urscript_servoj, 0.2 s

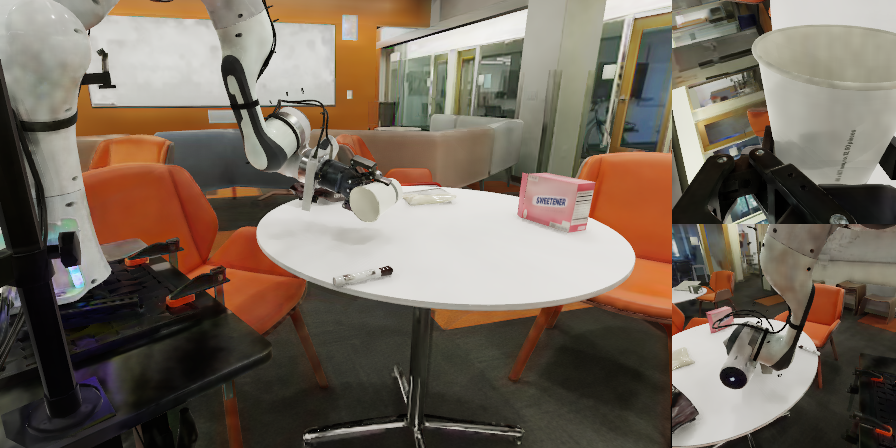R joints 17 46 -5 -107 -90 112 75, 652 -85 97, 38 -88 -27, 12 34 -93, 73. Camera -69 -721 328, 63 71 -30, 75 -66 0
servoj([0.3022, 0.7995, -0.0939, -1.8728, -1.5732, 1.9526, 1.3153])
rq_move(45)

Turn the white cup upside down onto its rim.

servoj([0.3100, 0.8066, -0.0846, -1.8285, -1.4768, 1.8954, 1.8073])
rq_move(44)
